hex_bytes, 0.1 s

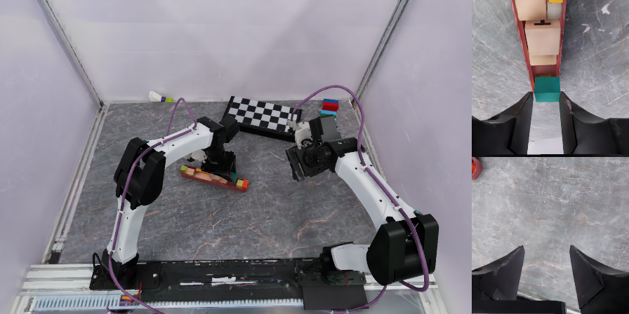R 211 754 468, -22 86 46, 89 -1 45, 58. L -19 846 511, 8 100 3, 28 -5 96, 29. Camera 906, 0 82 57, 100 0 0

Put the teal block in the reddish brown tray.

8008008008008008004DF800800800800800800C7F
